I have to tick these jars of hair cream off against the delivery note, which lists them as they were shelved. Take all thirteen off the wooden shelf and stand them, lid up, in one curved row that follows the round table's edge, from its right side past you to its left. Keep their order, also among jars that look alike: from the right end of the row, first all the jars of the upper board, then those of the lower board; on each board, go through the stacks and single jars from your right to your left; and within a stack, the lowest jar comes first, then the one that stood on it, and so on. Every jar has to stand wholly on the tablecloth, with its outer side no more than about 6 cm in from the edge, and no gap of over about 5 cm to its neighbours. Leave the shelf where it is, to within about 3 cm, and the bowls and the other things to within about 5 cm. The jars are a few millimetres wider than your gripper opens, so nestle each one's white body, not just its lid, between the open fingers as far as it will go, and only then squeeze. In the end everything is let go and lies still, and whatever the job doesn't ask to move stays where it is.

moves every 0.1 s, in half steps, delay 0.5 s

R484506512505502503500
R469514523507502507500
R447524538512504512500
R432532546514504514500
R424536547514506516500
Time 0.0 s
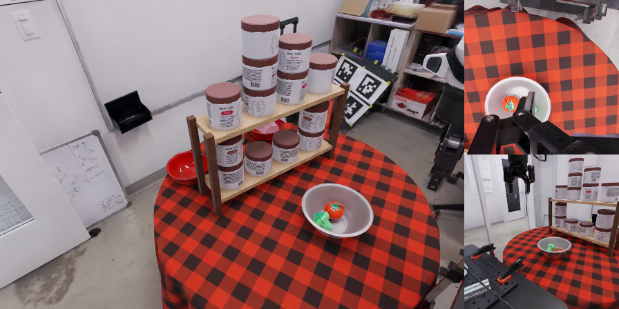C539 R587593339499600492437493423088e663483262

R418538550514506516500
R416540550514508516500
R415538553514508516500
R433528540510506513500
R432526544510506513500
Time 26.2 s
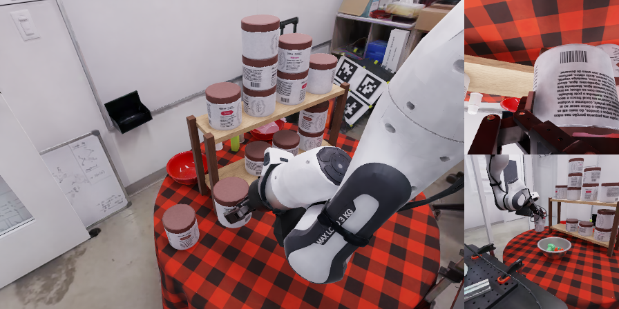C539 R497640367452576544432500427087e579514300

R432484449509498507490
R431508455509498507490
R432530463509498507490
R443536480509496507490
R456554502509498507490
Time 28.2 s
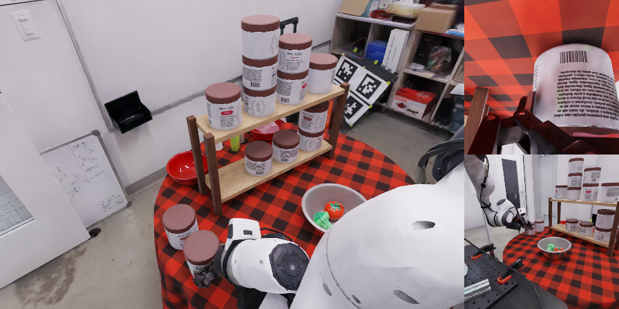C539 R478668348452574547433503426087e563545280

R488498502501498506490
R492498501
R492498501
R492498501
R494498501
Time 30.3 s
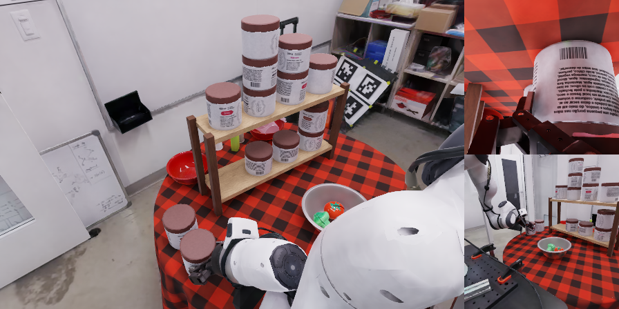C539 R474668350447570548433500426088e562547281

R549430459499508496500e519422437
R553396458499516496500
R557372460497520496500
R572380482495524495500
R587396504493524493500
R600430536491522493500
R605458560491520491500
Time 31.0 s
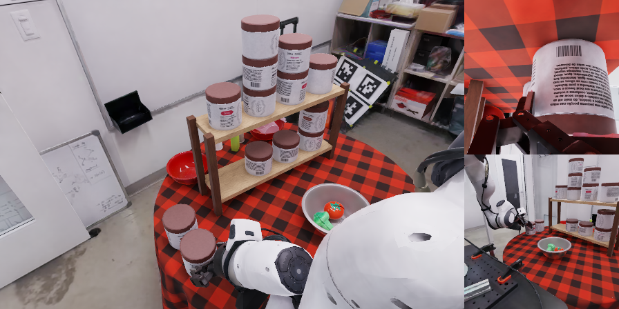C539 R476662347446569549433500426088e564542277

R603476572491516491500
R596484575493512493500
R587486572493508493500
R581486569493506495500
R578486564493506497500
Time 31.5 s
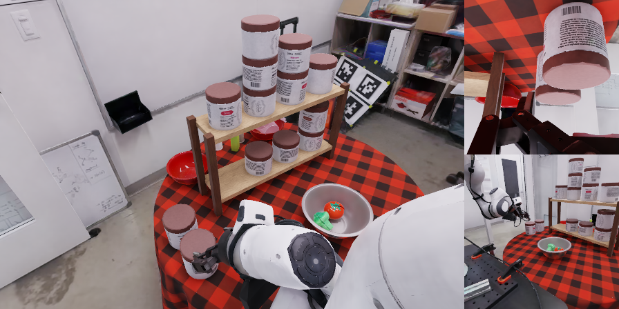C539 R485645349452569554425500434088e569528270

R575486562493506497500
R573486562493506497500
R573486562492504497500
R573486562492504497500
R573486562493504497500e536464568
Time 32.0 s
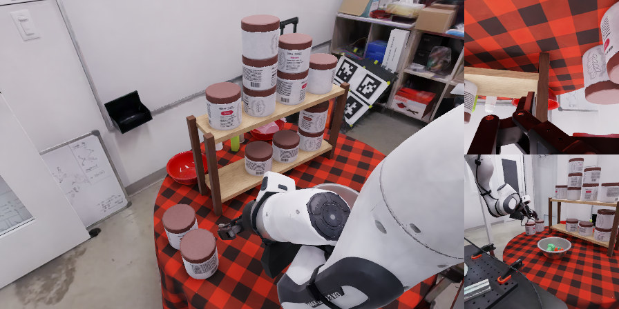C539 R498643366458571556421501439088e571522282

R573486562494506499500
R571488561494506499500
R571490559494506499500
R569490559492506499500
R567492561492506499500
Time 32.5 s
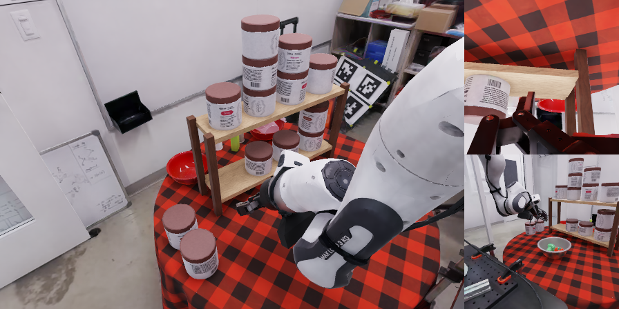C539 R510642381461573556419501442088e575518295

R566492563492506499500
R553498563494506499500
R537504559494504499500
R521508551494504499500
R510512541494504499500
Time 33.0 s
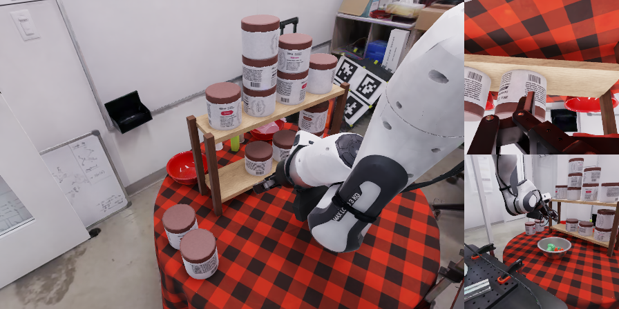C539 R522641396464574556417502445088e580516307

R506514525493502497500
R497520519493502497500
R492526515493502497500
R490528516
R490530516
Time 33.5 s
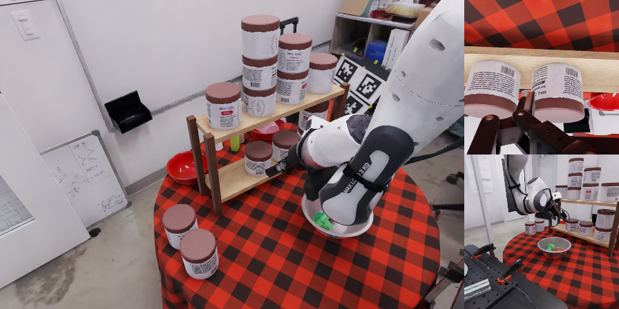C539 R529640408465575557415501447088e585515317

R490530516
R492528515
R492528515
R494524513
R497522508
